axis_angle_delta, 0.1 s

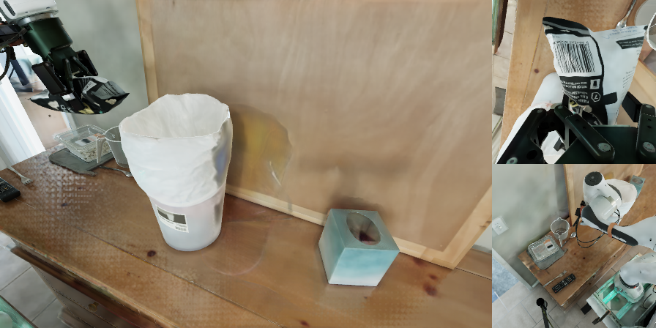R 401 -5 313, 13 -25 -96, 90 43 0, 72. Camera 75 -559 525, 75 34 -56, 44 -90 5

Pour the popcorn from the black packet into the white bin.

position: 0.2 -2.8 5.7; rotation: 0.00 0.03 -1.00 7.8; gripper: 5.5
